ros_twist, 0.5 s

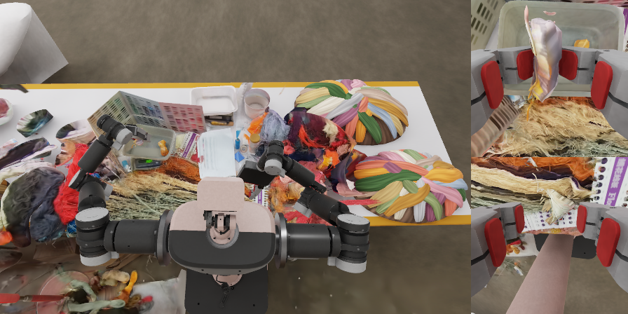R 301 -68 167, -11 28 -95, -11 -96 -27, 79. L 579 464 208, 38 -1 -93, -13 -99 -5, 15. Camera -170 -33 1473, 46 0 -89, 2 -100 1

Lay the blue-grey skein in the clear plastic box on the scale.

right_twist: {linear: {x: -0.011, y: 0.001, z: -0.013}, angular: {x: -0.05, y: -0.08, z: 0.16}}
right_gripper: {position: 0.079}
left_twist: {linear: {x: 0.022, y: 0.030, z: -0.027}, angular: {x: 0.04, y: -0.03, z: 0.00}}
left_gripper: {position: 0.014}
